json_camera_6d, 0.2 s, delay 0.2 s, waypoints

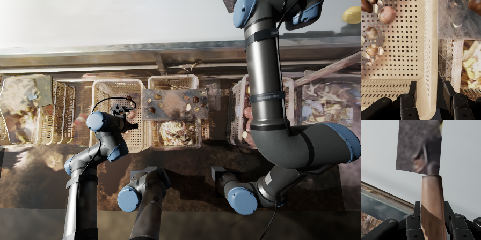R 295 -470 596, -11 -20 97, 91 -42 1, 30. L -291 45 785, 4 13 99, 100 -4 -3, 36. Camera 1171, -3 -12 -99
{"right": {"position": [0.295, -0.470, 0.596], "rotation": [-0.401, -0.887, -0.229, 0.910, -0.415, 0.014], "gripper": 0.030}, "left": {"position": [-0.291, 0.045, 0.785], "rotation": [-0.041, -0.991, 0.128, 0.999, -0.045, -0.031], "gripper": 0.036}}

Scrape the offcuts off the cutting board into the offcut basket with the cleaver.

{"right": {"position": [0.248, -0.434, 0.584], "rotation": [-0.646, -0.714, -0.271, 0.753, -0.655, -0.069], "gripper": 0.000}, "left": {"position": [-0.291, 0.045, 0.785], "rotation": [-0.028, -0.992, 0.123, 0.999, -0.031, -0.027], "gripper": 0.036}}
